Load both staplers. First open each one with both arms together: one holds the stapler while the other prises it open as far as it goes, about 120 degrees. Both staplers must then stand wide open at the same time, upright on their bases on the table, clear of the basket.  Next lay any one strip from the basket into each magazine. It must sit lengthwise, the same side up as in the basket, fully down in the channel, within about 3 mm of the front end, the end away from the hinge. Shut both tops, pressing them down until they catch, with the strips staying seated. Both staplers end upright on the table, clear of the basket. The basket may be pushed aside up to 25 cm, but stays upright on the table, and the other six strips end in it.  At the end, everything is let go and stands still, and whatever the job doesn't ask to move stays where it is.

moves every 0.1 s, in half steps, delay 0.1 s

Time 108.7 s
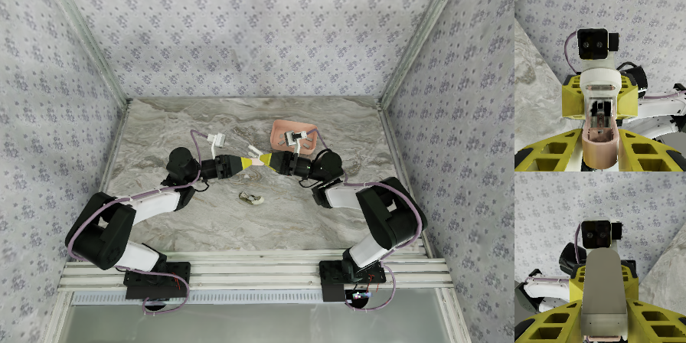C560 R500672364404483522496587548027 L494673360598492520503413451022

R512504550465548518490 L501502530466460474490
R514506545463548517490 L503504528465458476490
R514510543463548517490 L501506527463456480490
R513512538463546517490 L501506524463456483490
R513514535463544517490 L501506521465454487490
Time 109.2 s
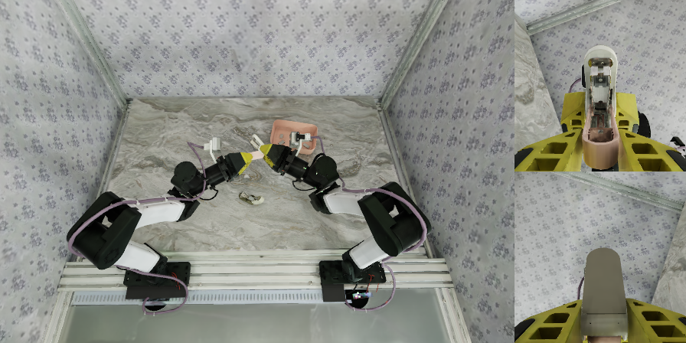C560 R501672371415482549498595531027 L494673364587486548502405468022

R513518533463544517490 L503510520463454491490
R513522530462542518490 L504512518463454494490
R513524530462542518490 L504512518463454497490
R514522528462544518490 L508510520465452501490
R517518528463546520490 L511504520466452505490
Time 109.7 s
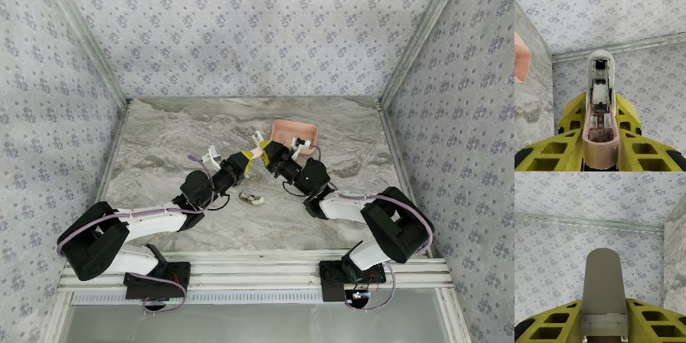C560 R501675375430489571494599510027 L495675366568495573506401488022

R515514527465546518490 L510502518470450510490
R511512523466544520490 L507500516473450513490
R508510517470536515490 L504500513479458510490
R508512514476530513490 L504504510483466508490
R511512511484520507490 L504506510487478504523
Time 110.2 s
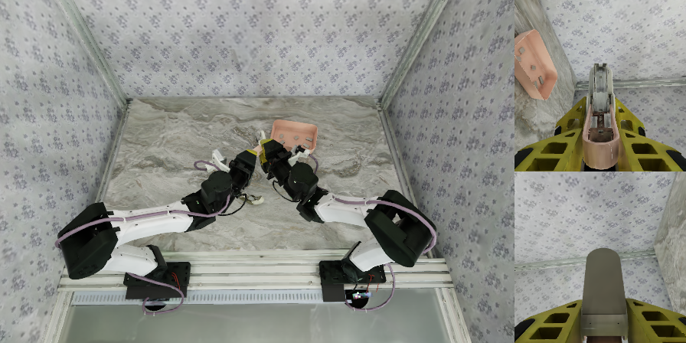C560 R501677378448498586486599494027 L496675367547510588514401504022

R511510511490514507490 L506504509491486503523
R508506509496510504490 L506504509494492503516
R503502503497506503490 L507508507497496506500
L510510507497498506500
L511508506499498507500
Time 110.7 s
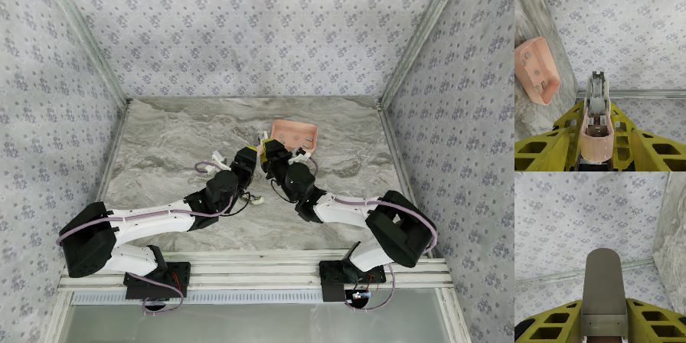C560 R503678379454500589483598491027 L496674368542512590512401507043

R496498499499494501490 L511506500496504507500
R490496496500488500490 L509502494496512504500
R486490489500474500490 L507496484492524500500
R480484483500462500490 L509486477489536494500
R480478477500452500490 L510476470486546489500
